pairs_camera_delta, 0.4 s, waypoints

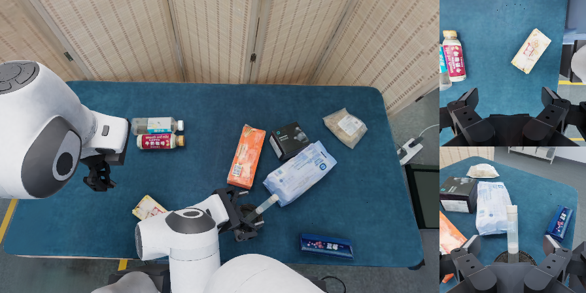R 94 175 690, 78 -5 62, 41 79 -45, 85. L -258 49 598, 1 42 91, -2 91 -42, 85. Camera 868, -1 -39 -92

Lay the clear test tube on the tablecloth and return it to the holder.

R: position x=-19 y=-3 z=-34 rotation rx=+0.3 ry=-0.5 rz=-1.2
